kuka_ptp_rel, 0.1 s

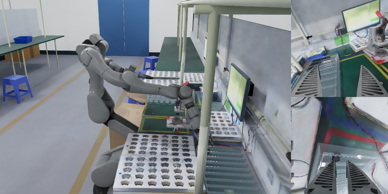R joints -25 -29 -54 -42 -64 1 61, 763 -442 50, 44 -40 -80, 88 38 30, 32. L joints 168 44 -23 -166 -26 20 35, 364 256 208, 93 0 -36, -11 -96 -27, 119. Camera 539 -1765 818, -10 93 -34, 99 11 0

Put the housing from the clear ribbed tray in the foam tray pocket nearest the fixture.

R: PTP_REL {A1 -0.69, A2 -0.74, A3 0.28, A4 -1.69, A5 0.05, A6 -0.45, A7 0.59}
R: GRIP(33.0)
L: GRIP(119.0)
